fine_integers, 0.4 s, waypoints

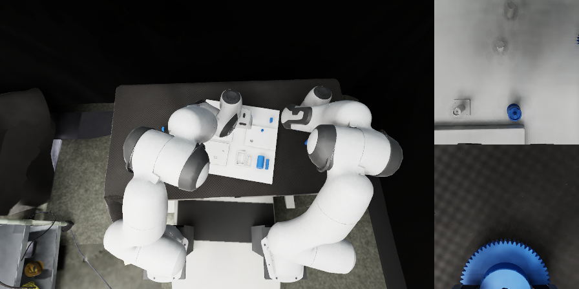R 548 -373 36, -1 1 -100, -18 -98 -1, 32. L 517 -27 73, 1 -2 -100, -19 -98 2, 30. Camera 48 29 1173, 32 0 -95, 0 -100 0
54789,-37307,3569,-31225,2792,236,3219,51693,-2707,7276,31051,-2972,177,3029

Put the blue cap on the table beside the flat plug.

55508,-37546,2540,-31226,2724,-87,0,51444,-3594,7838,31312,-2764,-52,3119
